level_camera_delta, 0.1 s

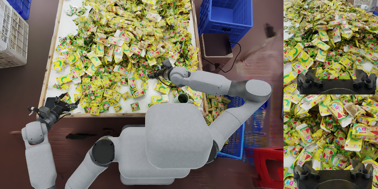R 72 1049 500, -43 78 45, 78 7 62, 88. L -402 954 295, 29 57 77, 93 1 -37, 88. Camera 1214, 0 95 30, 100 0 0

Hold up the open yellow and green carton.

R466532473494497490500
